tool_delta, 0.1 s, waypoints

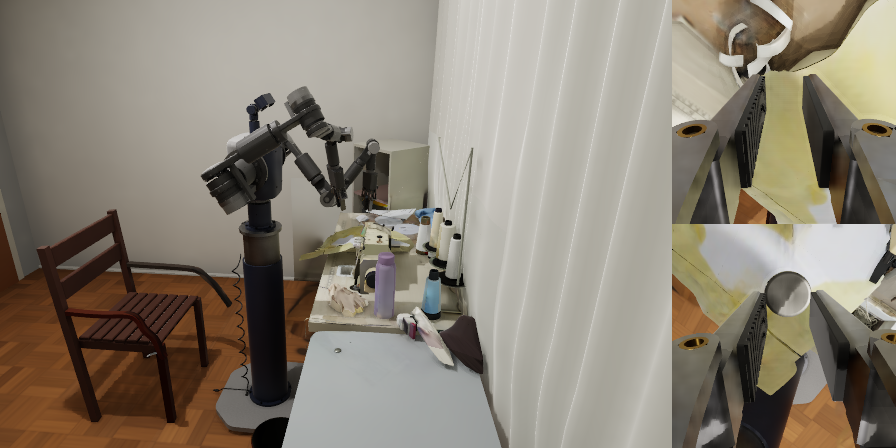R 23 580 1821, 15 95 29, 48 19 -86, 24. L 169 711 2192, -3 100 4, 58 5 -81, 21. Camera 849, 0 34 94, 100 0 0

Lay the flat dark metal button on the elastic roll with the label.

R500500500499499500494 L499502500500499500501
